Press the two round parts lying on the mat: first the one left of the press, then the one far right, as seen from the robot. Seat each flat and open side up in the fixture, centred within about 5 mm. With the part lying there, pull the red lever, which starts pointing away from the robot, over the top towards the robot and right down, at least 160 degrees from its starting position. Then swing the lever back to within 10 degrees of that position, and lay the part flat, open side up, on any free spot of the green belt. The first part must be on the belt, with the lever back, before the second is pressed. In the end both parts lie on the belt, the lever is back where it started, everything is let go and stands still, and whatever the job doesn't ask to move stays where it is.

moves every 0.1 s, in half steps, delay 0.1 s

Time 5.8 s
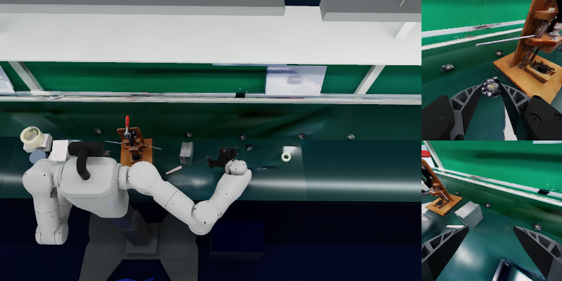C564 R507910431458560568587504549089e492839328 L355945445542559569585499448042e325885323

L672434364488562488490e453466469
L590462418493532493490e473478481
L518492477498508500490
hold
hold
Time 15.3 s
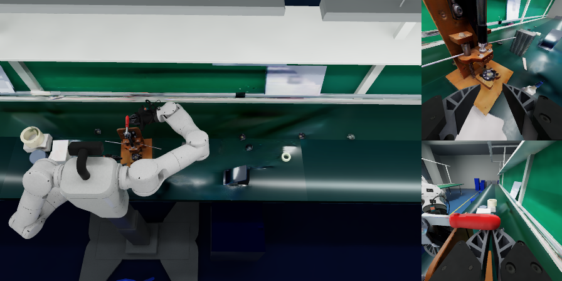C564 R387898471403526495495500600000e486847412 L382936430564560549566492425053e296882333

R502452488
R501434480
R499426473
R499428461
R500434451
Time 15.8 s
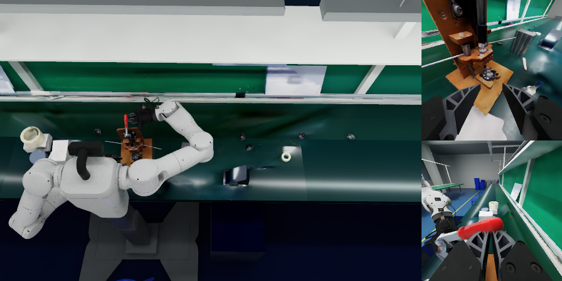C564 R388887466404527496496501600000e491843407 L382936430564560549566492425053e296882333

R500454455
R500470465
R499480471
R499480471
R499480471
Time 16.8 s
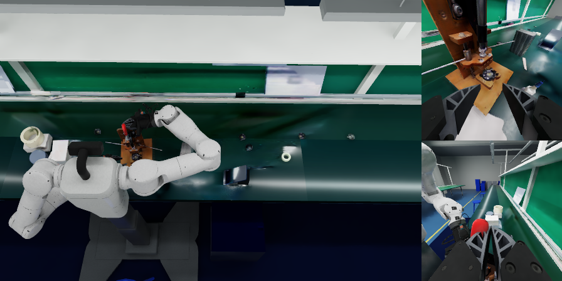C564 R389876452404526495495500600000e498838395 L382936430564560549566492425053e296882333

R502496468
R501498480
R501504480
R501506474
R502508466
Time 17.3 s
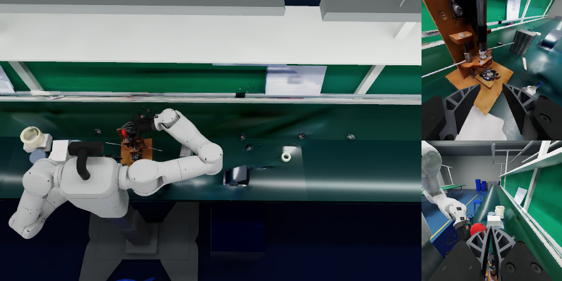C564 R390875446404526496495500600000e500837390 L382936430564560549566492425053e296882333

R502508466
R502508468
R501510470
R501514470
R501516470
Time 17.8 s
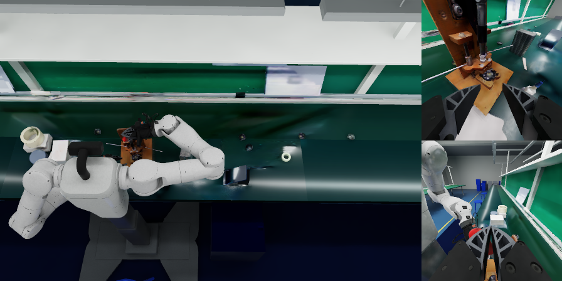C564 R390877440404526495495500600000e502836385 L382936430564560549566492425053e296882333

R501516470
R503516472
R501510482
R500512486
R500516486
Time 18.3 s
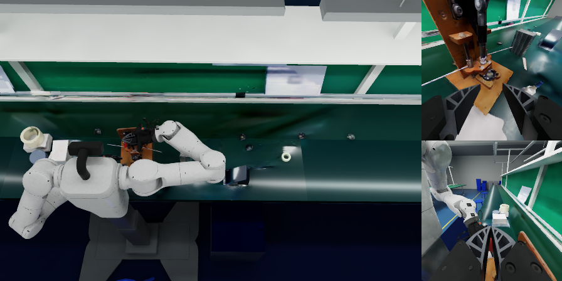C564 R391880434404526495495500600000e503836381 L382936430564560549566492425053e296882333

R501518484
R500516486
R500514486
R500514488
R500512488
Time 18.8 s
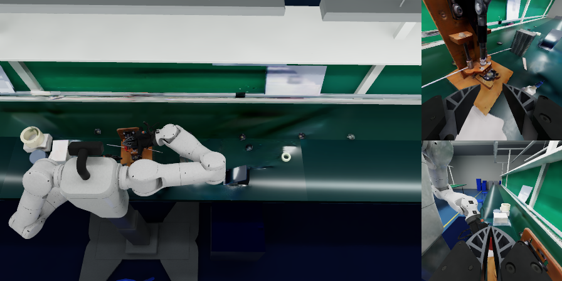C564 R391884431404526495495500600000e503836380 L382936430564560549566492425053e296882333

R500512490
R500510490
R499508492
R499508494
R499508494
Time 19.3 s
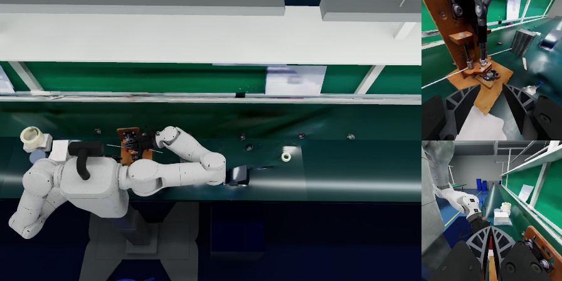C564 R391886429404526495495500600000e503836379 L382936430564560549566492425053e296882333

R499510494
R501510494
R501510494
R501512494
R501512496
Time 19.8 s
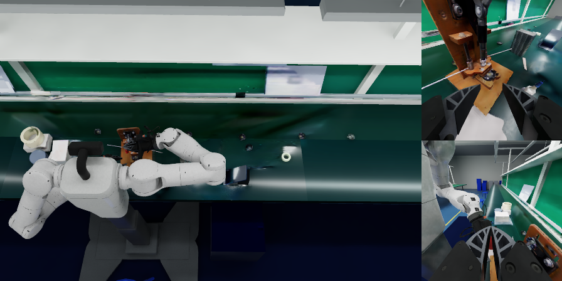C564 R391888428403526495495500600000e503836379 L382936430564560549566492425053e296882333

R499512496
R499512496
R501512494
R501510494
R501508496
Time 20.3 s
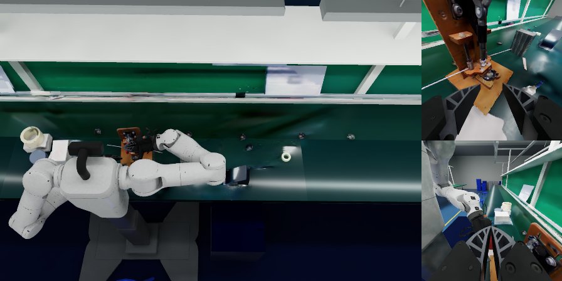C564 R391889427403525496495499600000e503836379 L382936430564560549566492425053e296882333

R501506496
R501506496
R501506496
R501506496
R501506496
R501506496
R513504498
R524502500
R532502504
R522502504
R517510505
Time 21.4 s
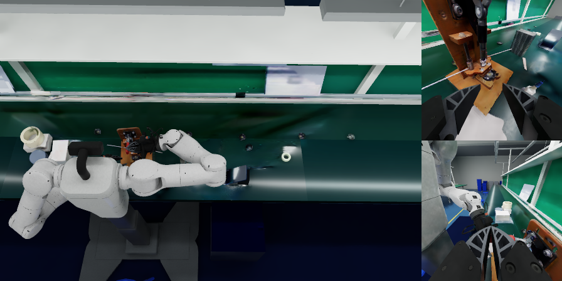C564 R395890427403525495495500600000e503836377 L382936430564560549566492425053e296882333

R519518505
R524524504
R522522502
R516516503
R504520503
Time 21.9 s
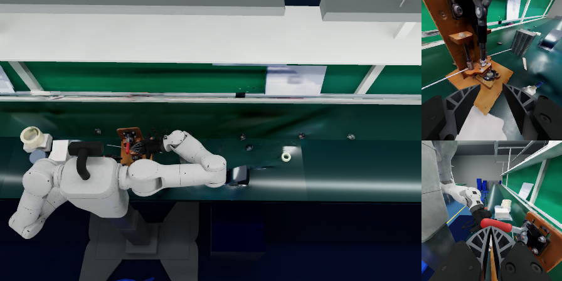C564 R400894428404526495495500600000e503836377 L382936430564560549566492425053e296882333

R494524501
R490526500
R490526500
R492522501
R482512499
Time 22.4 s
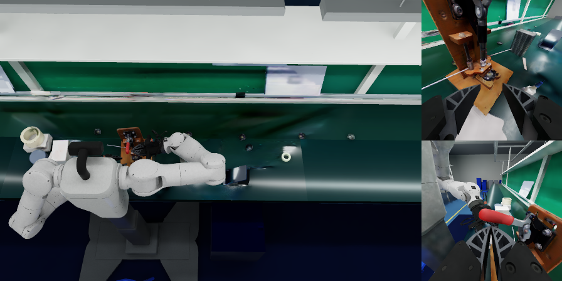C564 R399900428404526495495500600000e503838380 L382936430564560549566492425053e296882333

R474502499
R468498496
R468496496
R474496495
R484480497
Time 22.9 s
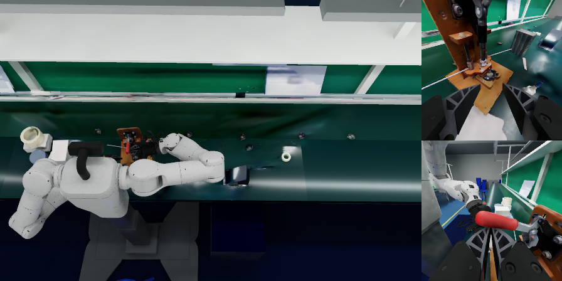C564 R393901428404526495495500600000e502839383 L382936430564560549566492425053e296882333

R492464499
R495442507
R496428513
R493420527506502503500
R493420537506502503500
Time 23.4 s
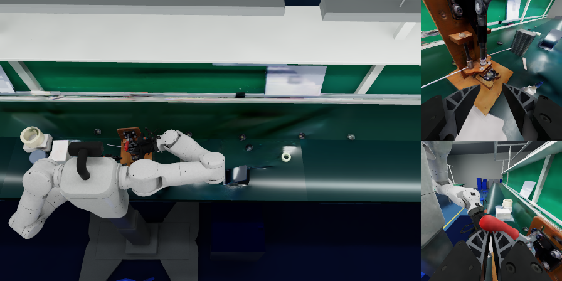C564 R392892428404527494495502600000e503837381 L382936430564560549566492425053e296882333

R491428551
R491436561
R493456554
R495474542
R496482536
